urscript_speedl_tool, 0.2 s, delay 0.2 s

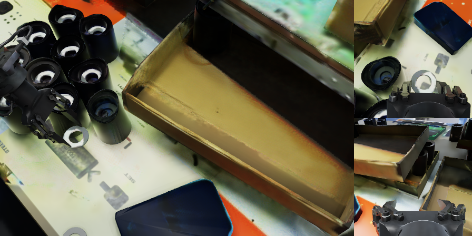R 305 632 19, 21 61 76, 96 3 -29, 89. L -235 690 354, 50 85 -19, -33 -1 -94, 54. Camera 816, 0 87 50, 100 0 0

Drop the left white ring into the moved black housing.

speedl(in_tool([0.000, 0.000, 0.000, 0.00, 0.00, 0.00]), a=5) # right
rq_move(0) # right
speedl(in_tool([0.000, -0.171, -0.011, 0.01, 0.00, 0.00]), a=5) # left
rq_move(117) # left
